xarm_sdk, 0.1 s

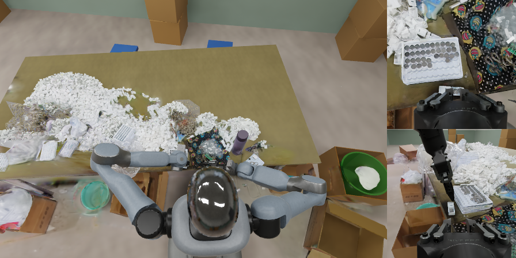R 375 5 57, 28 87 -40, 95 -31 0, 28. L 396 111 50, 27 -5 -96, -18 -98 0, 13. Camera -86 41 1325, 50 0 -86, -4 -100 -2
right.set_servo_cartesian([374.5, 4.8, 57.4, 179.3, -66.2, 72.7])
right.set_gripper_position(229)
left.set_servo_cartesian([395.6, 111.1, 50.4, -180.0, -15.7, -10.5])
left.set_gripper_position(111)

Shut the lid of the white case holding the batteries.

right.set_servo_cartesian([374.7, 4.8, 57.5, 179.3, -66.2, 72.6])
left.set_servo_cartesian([392.4, 118.6, 53.4, -179.7, -18.8, -18.1])
left.set_gripper_position(113)
